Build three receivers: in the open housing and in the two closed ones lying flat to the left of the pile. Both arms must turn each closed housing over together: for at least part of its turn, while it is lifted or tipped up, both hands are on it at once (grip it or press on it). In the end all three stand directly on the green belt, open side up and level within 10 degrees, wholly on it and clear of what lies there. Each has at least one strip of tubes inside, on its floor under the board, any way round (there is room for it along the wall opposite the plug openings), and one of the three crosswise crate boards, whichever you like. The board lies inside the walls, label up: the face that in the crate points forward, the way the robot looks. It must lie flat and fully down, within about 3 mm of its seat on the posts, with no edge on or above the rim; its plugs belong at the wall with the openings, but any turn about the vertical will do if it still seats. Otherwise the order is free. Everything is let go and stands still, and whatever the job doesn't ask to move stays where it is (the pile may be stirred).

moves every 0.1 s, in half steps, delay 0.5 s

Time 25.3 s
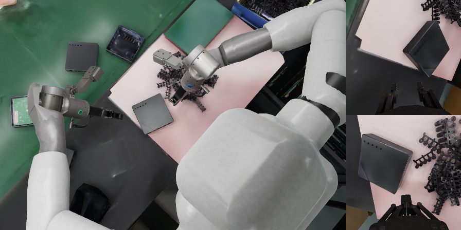C581 R498772306472594479564534568000e592692341 L451771294552585500584449481024e431686223

R473508482
R470502485
R467500485
R467500485 Le494474509
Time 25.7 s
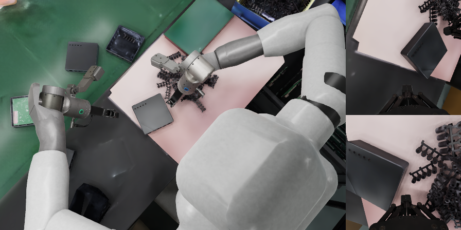C581 R495784305473594479564534569000e588697339 L451771294552585499584449481000e431684224

R484500496 Le493472510
R500500508 L491500497
R499502527 L504530499
R489500534 L510552498500498500500
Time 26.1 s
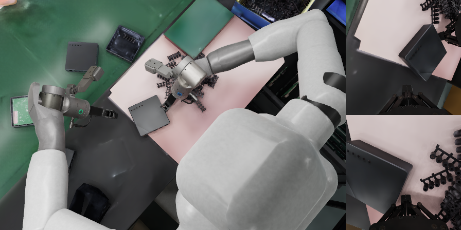C581 R489785302473594479564534569000e583701338 L452771294553585500583448481000e430682225

R488498527 L508546494
R490498519 L506536500
R489500514 L503536503e510502521
R488500516 L506536500e510500521
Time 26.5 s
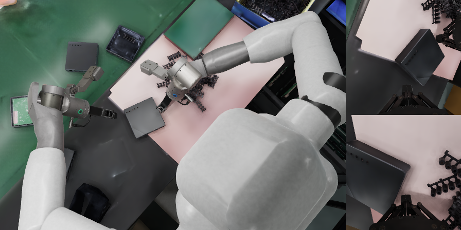C581 R488785304473594478564534569000e581701338 L451774294552585500584449481000e431682226

R490498510 L499530499
R494498506 L497516503
R493498499 L507508504
R490500496 L510502507
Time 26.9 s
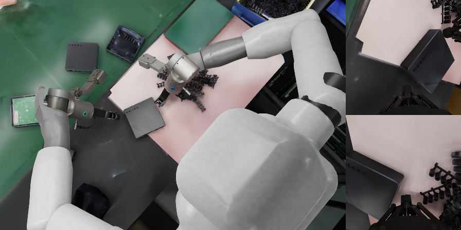C581 R486785308473594479564534569000e580701338 L453782294552585500584449481000e433686228

R490500496 L513502507
R491500497 L511502508
R493500496 L511502508
R493500496 L511500508
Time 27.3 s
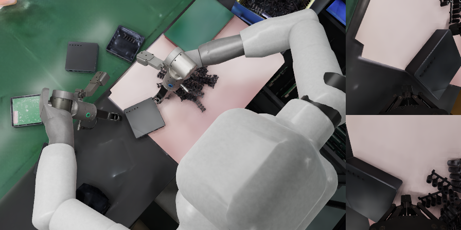C581 R485785309473594479564534569000e579701339 L453785294552586499584449481000e435687230

R491498494 L516500510
R491496492 L517498508
R491496492 L517496508
R494496492 L517496508e499486510
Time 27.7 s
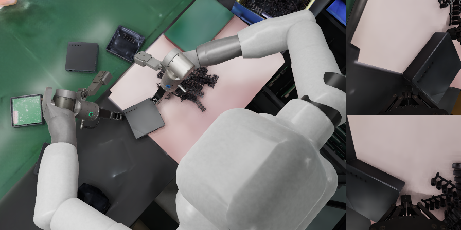C581 R483786309473594479564534569000e577701338 L454786295551586499585450482000e435687231

R494496492 L517496508e499486510
R493494490 L516494507
R493494490 L516494507
R493494490 L516494507
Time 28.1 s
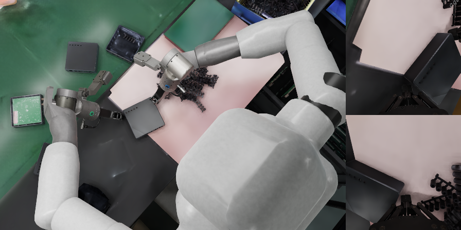C581 R483786309474594480565533569000e577702338 L454787295550587499585451482000e435687231

R493494490 L516494507
R493494490 L516494507
R490490493503494506500 L516488507507496498500
R489484495507492507500 L517482505511492500500
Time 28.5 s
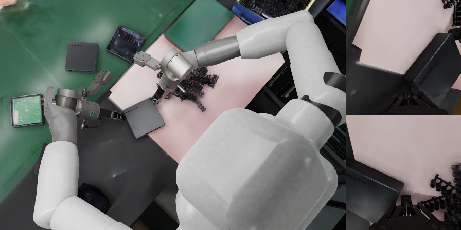C581 R483786310474594480564532570000e577701338 L454787295549587500586451482000e434686229

R487478493509490508500 L520478503514490500500
R487476496511488511500 L518476501516488501500
R484474496513486513500 L518474498516488501500
R483472495513486513500 L518472495517488503500
R479472493514484511500 L517472494518486504500e481488434
R477470492516482512500 L515470493520484505500e483484431
R470466491517480517500 L510468490520484508500
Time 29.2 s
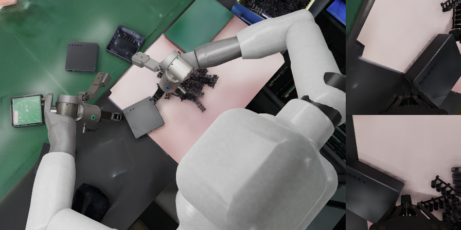C581 R482783311470595487558529577000e577701339 L454784295544589511589458484000e430686219

R467466491517478520500 L510468487523482508500
R463468489519476521500 L507470484524480510500
R459468488520476522500 L507472482523480511500
R456472485519476524500 L504474482521478512500
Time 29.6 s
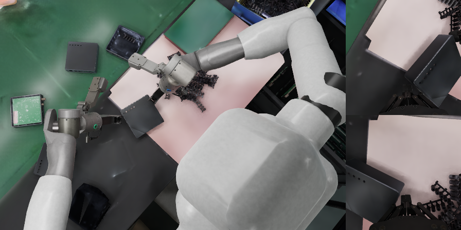C581 R478778312464593496547522586000e577699340 L452778294534590528594468489000e428686203

R452474484517474522500 L503478480520478514500
R452476481516474524500 L501482479519478512500
R447476482516476527500 L501486479519478512500
R449480481515476525500 L501490479519478515500
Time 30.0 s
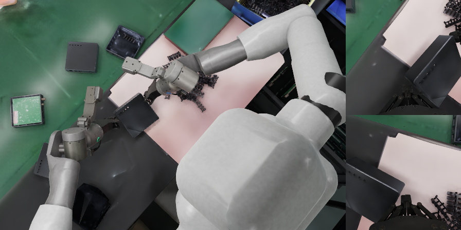C581 R471773314451587505530512595000e576698341 L446772292515587548599484498000e428685188

R449482478515474525500 L502492477516478515500
R449486478513474527500 L505498477513478515500
R447488477512474528500 L505500477513478515500
R450490477509474528500 L507506479513478515500
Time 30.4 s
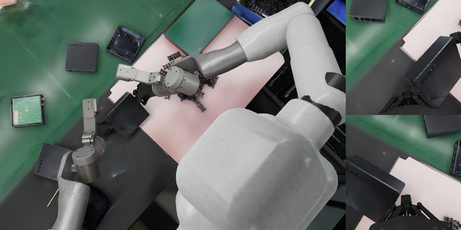C581 R462769314437577508515502599000e575698341 L440767289495580560599498510000e430685178

R453490474509474528500 L507508479512478517500
R456494477509474528500 L512514481509478517500
R457498475508472530500 L514516483509478517500
R460500475508474530500 L517520486509480517500
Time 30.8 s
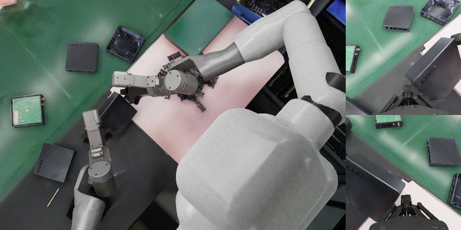C581 R452766314423563505499491600000e572697342 L434763287470568567595516527000e433687173

R464502474506474528500 L517524486506480517500
R480504472502482516500 L521526490500488506500
R485508472502482516500 L524530493500488506500
R484506468502478521500 L515524490502484513500e536554521
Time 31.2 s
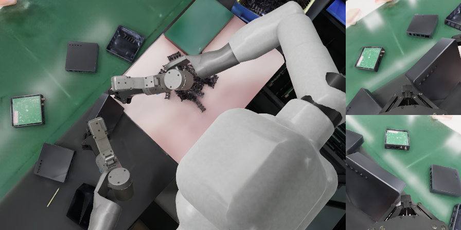C581 R442765314411545496486481597000e569698341 L429761284446552566584531544000e435693174

R490512470500482514500 L523528494500490506500e537546508
R492510468500482514500 L521528493500488506500
R491506469500480517500 L518524493500486511500
R495512470499484513500 L523526497500490506500
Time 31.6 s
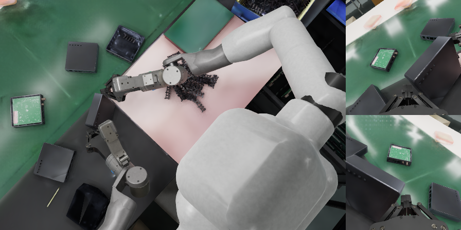C581 R436765314405528486478472594000e564701338 L428762282430537561571542556000e440702178

R500512475500488506500 L520526494e534528494
R502510475500492500500 L515524490497498494500e527516484
R504510479500494500500 L514524488497498492500
R504510484 L514524488497498492500
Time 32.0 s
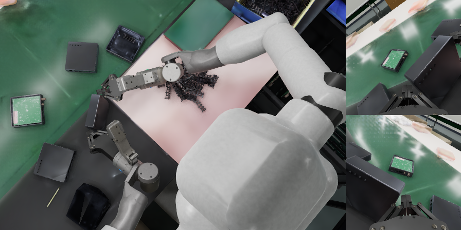C581 R434766314404517478474469591000e560704336 L429764281421528555561549563000e447710180

R504508487 L514522491498500493500
R504506487 L513520493498500493500e518510487
R504506487 L511520494498500493500e518508487
R504506484 L511520491497498492500
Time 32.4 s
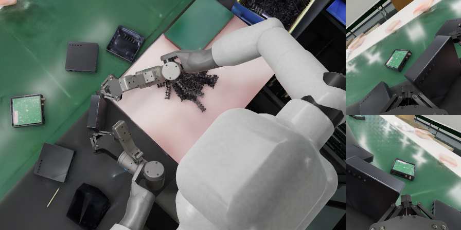C581 R433767313404516476472468591000e558705334 L429765280420527554560549563000e452714179

R504504487 L511516494498498493500
R503504489 L513516496498498493500
R503502491 L508510497
R501502493 L507508498
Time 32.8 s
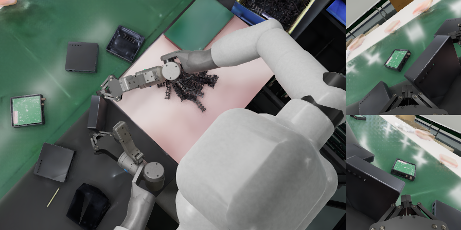C581 R433768313404515476472468590000e557706333 L429766280421527555560549563000e453715178

R501502493 L504504499
R503502494
R501502496
R501502496
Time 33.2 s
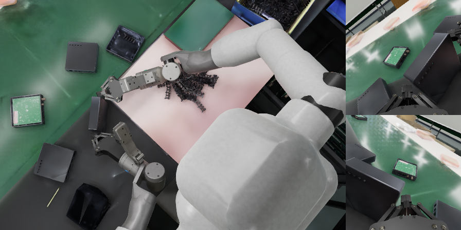C581 R434768312404516475471468590000e557706333 L430767279421529554561548563000e454715177

R503502500498498487500 L501502496498500487500
R504504507497498475500 L501502490498500476500
R499494507497498469500 L494496492497500469500
R493490510498500465500 L489496495497500463500e499482463
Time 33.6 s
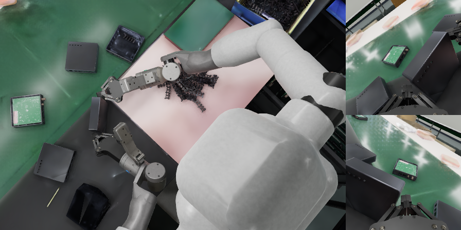C581 R434769312405518475470469590000e558704335 L431768279422531554562547563000e453714176

R489486511499502463500 L484490499498498465500e501482465
R489486509498502465500 L486494495497496463500
R489486509498500465500 L486494497497498463500
R489486511498500465500 L483490497498498465500
R485482510498502465500 L480490497498498465500
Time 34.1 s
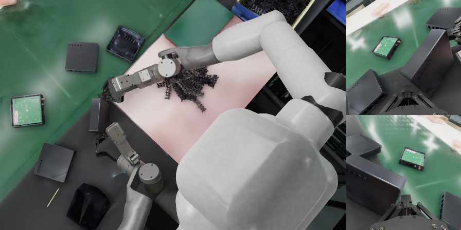C581 R435771312413541473462480591000e558699339 L432769279433551553572531561000e451711172

R485484510498502465500 L480492497497500466500
R483484512498502465500 L479492499497500466500
R483484512499502463500 L479492499497498466500
R486486503500502469500 L479492505497496472500
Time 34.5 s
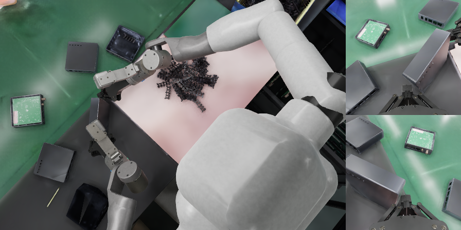C581 R435771311428563471458494591000e552692342 L432769278451570551578510561000e449706169

R487488493500502475500 L485494513497498475500
R507490493501500501500 L504492510501498501500
R521484493500500531500 L520486505506498531500
R539494488499500538500 L548494502505502535500
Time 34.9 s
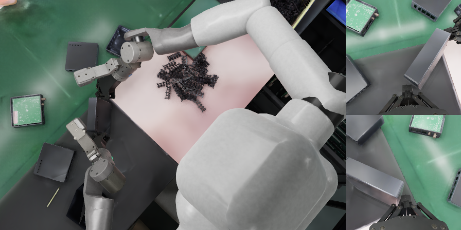C581 R434770312446579470458507591000e544687342 L431769279470581550579491561000e445702168

R538498487499500538500 L551500499503504534500
R534498485499500538500 L545502499503502534500
R535500487499500538500 L547504498503502534500
R552512486498498523500e569524498 L564516498502502521500
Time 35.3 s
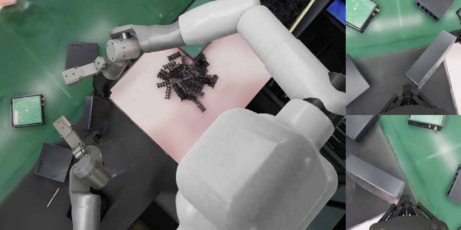C581 R435768312446579472459504591000e543685342 L430767279467581549578494563000e445703169

R569522483497498509500e564514498 L576526496500502506500
R544510487 L549518498
R542524485496500485500 L545526499500500483500e531518491
R554536485495500468500 L552538498498500470500e532516487
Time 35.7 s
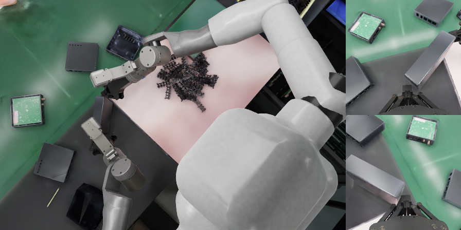C581 R442768312424560474460489591000e561690345 L438767279445566551577516562000e451709170

R541526484495498476500 L542530497498500476500
R531530485495498476500 L530532498500500475500
R538546487494498466500 L537550499498500465500
R531550485495498462500 L525554497497498463500
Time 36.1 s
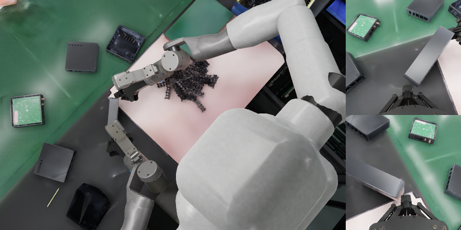C581 R451772311425561474460490591000e568692345 L448771278447568551577514562000e456713171

R518548498498500462500 L514552494497498463500
R503524528500502480500 L498532479497498480500
R496504541 L482512463
R498474542 L491480466
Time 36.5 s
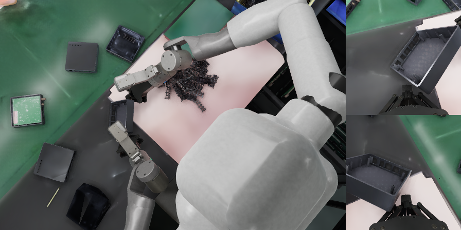C581 R461780309441575471458503591000e567691346 L458780278465579551579496561000e459714169

R498448534 L493454473
R493418527 L494426483
R493402524 L494412483
R490434519 L494442492
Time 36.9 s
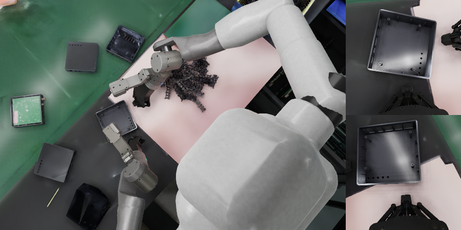C581 R464786310455583468458512590000e562689346 L460785275478584550577483562000e457712167

R492474514 L493480496
R497496509 L494502494
R497496511 L493502493
R497496511 L494502494
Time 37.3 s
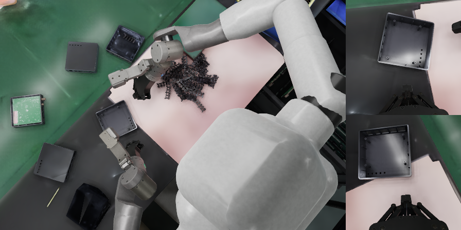C581 R464772313455584469459512590000e564685348 L460771272478584549577483562000e456709163

R497496511 L494504494
R497498509 L496502496
R497498506 L497502497
R499498504
hold
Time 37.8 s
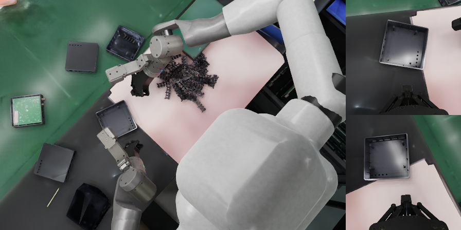C581 R464770313455583469459511590000e565683349 L460770272478584550577484562000e455707163

hold
hold
hold
R499498499501498501500e497498500
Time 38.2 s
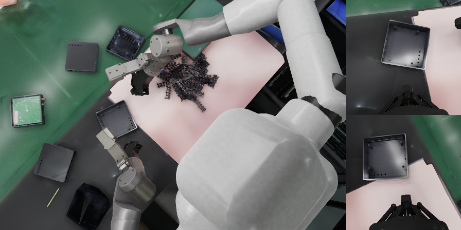C581 R464770314454583469459511591000e566683349 L459770272478584549577484562000e455707162

R496494493504490504500e497494503
R496488485507480510500e496488504
R498482473510468515500e496482507
R507478465514458517500e497476509
R519478460516450515500e496472510
R532482453517442517500e496466510
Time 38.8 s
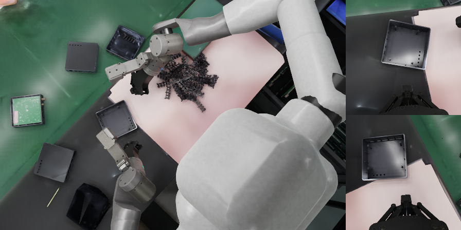C581 R463770314454583470457509590000e565682350 L459770272478584549577484562000e455707162

R549488455520434514500e496464510
R571496458521428507500e497462509
R586502469524426504500e497460509
R600510483525426500500e500460508
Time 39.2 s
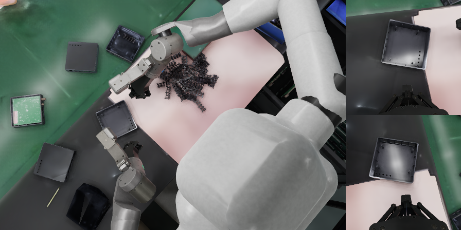C581 R465765307454581463429492570000e564677351 L459770272478584549577484562000e455707162

R610516501527426495500e502460507
R612518520528428491500e501462504
R608516535528434488500e501464504
R598512545527440487500e503468503
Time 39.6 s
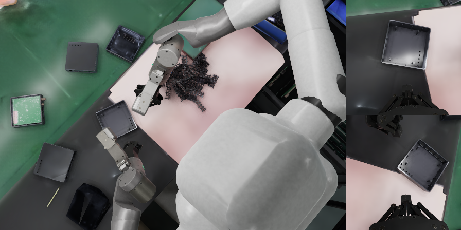C581 R480765299471585457405479522000e564669353 L459770272478584549577484562000e455707162

R587508551524448487500e504472501
R569504550521460490500e504476501
R552502542517470491500e504482501
R531500525508482494500e501490501
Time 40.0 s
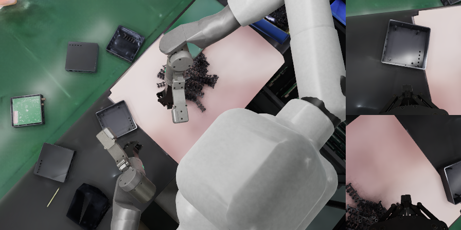C581 R499768303494593465405484474000e564663354 L459770272478584549577484562000e455707162

R513500510503492497500e500496500
R506500503
hold
hold
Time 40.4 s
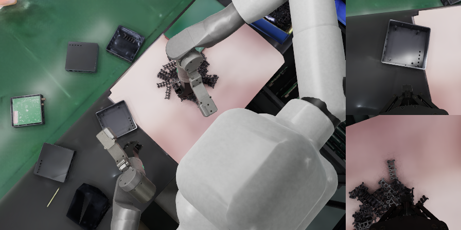C581 R513769313510598480417497445000e565659354 L459770272478584549577484562000e455707162

hold
hold
hold
hold
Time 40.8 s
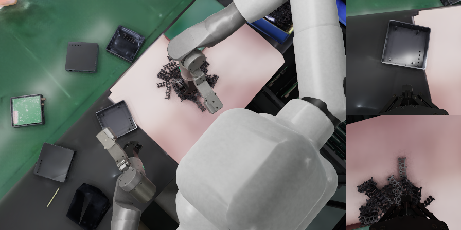C581 R515769314512598482419499442000e565658354 L459770272478584549577484562000e454706162

R515522484500500500535 L489498495493514502514
R528544468500500500535 L476498488487528502510
R526534470499500499527 L472494495493520504508
R524532473499500499508 L455492487493516504511
R524540470 L444492477492524503511
R526536470 L437490478493520504507
R514530483 L439490477493516504512
R503532494e499532496 L436492474493518504511
R501532499e501532496 L430492474493516504507
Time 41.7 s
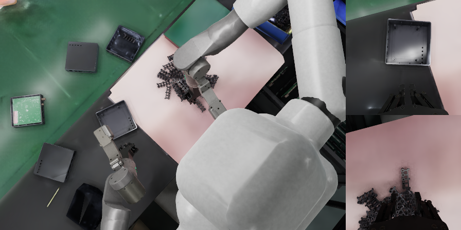C581 R520777309511598483419499442034e564662354 L455770268487588545588489547016e448700161

R503526497 L432492473492514503512
R500522500 L429492473493516504511
R499518499 L433492474493514504507
R500510500500500500466 L436496471493514502512
